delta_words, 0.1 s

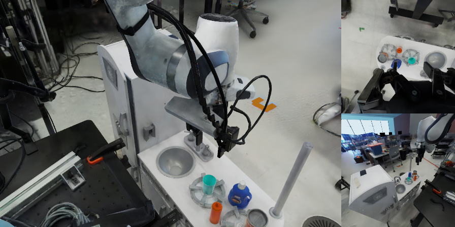R 103 562 481, 3 100 -9, -74 8 67, 66. Camera 924, 0 67 74, 100 0 0

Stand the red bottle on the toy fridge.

R right 22 down 39 near 1 ccw 2 open 1
